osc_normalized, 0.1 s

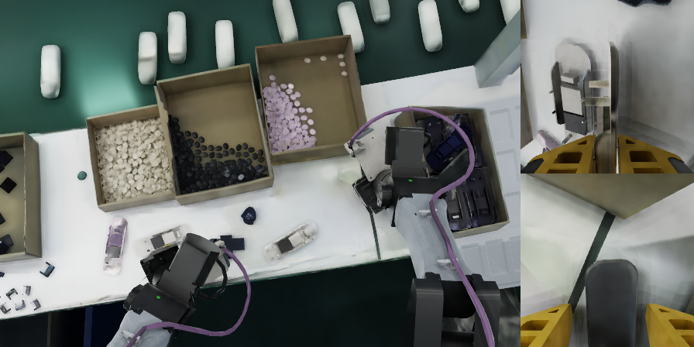R 364 -295 17, 32 -3 -95, 38 -91 15, 44. L 279 98 26, 47 13 -87, -85 -21 -48, 9. Camera 149 -44 1107, 23 -4 -97, -15 -99 0

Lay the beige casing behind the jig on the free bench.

[0.002, -0.001, 0.007, -0.008, -0.004, 0.009, 0.11, 0.000, 0.000, 0.000, 0.000, 0.000, 0.000, 1.00]
